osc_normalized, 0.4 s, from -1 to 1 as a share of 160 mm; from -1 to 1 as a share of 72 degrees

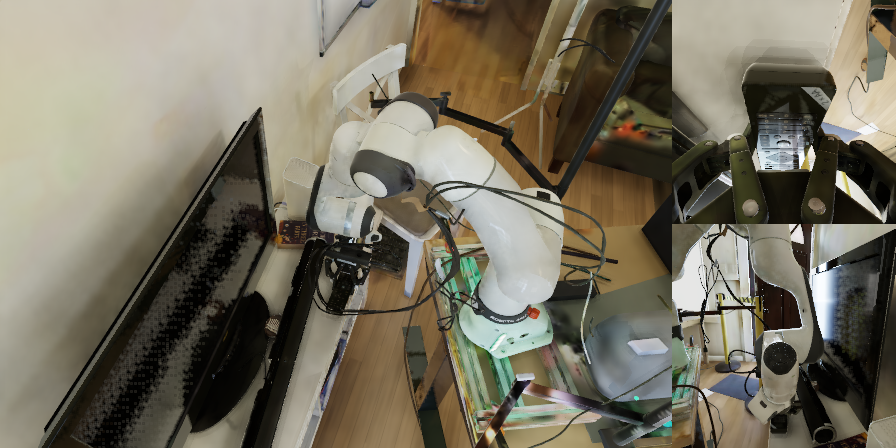R 216 338 16, -47 18 -86, -36 -93 1, 55. Camera -472 417 1223, 62 -5 -79, -8 -100 0

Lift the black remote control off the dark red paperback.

[-0.001, 0.002, 0.002, 0.001, -0.001, -0.002, -0.66]
